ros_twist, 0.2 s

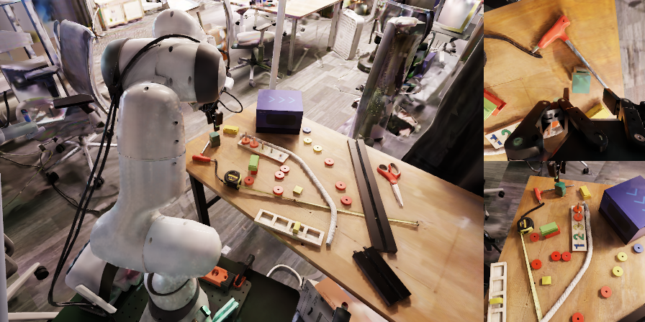R 582 263 103, 0 -1 -100, 50 87 -1, 50. Camera -183 -295 781, 64 36 -68, 48 -88 -1

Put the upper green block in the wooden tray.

twist: {linear: {x: -0.003, y: -0.004, z: -0.058}, angular: {x: 0.00, y: 0.00, z: 0.00}}
gripper: {position: 0.050}
